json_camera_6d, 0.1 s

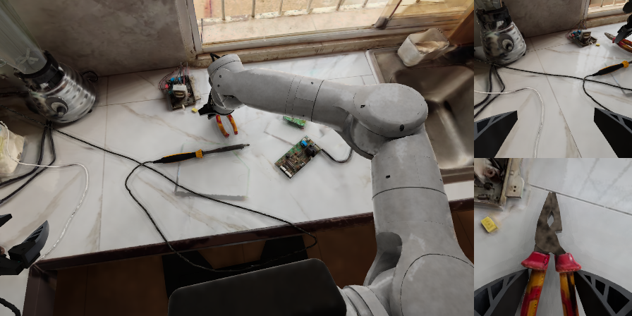R -49 -142 821, -15 7 99, 90 -40 17, 45. L -428 132 522, 15 -50 85, 98 17 -7, 90. Camera 733, 0 -38 -92
{"right": {"position": [-0.049, -0.142, 0.821], "rotation": [-0.407, -0.914, 0.003, 0.900, -0.400, 0.170], "gripper": 0.045}, "left": {"position": [-0.428, 0.132, 0.522], "rotation": [0.115, -0.848, -0.517, 0.982, 0.174, -0.067], "gripper": 0.090}}

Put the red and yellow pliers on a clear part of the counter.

{"right": {"position": [-0.050, -0.139, 0.825], "rotation": [-0.407, -0.913, 0.003, 0.900, -0.401, 0.171], "gripper": 0.000}, "left": {"position": [-0.428, 0.132, 0.522], "rotation": [0.115, -0.848, -0.517, 0.982, 0.174, -0.067], "gripper": 0.090}}
